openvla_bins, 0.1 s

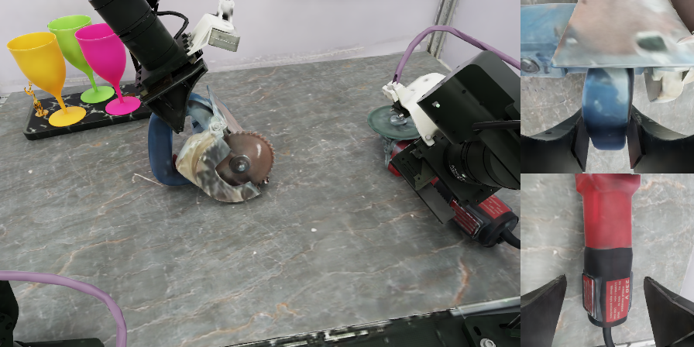R 272 9 495, 11 -2 99, 78 -61 -10, 80. L -128 -92 558, 45 61 65, 22 63 -74, 35. Camera 441, -4 -73 -68

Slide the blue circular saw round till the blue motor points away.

128 128 128 128 128 128 234 128 128 128 128 128 128 0
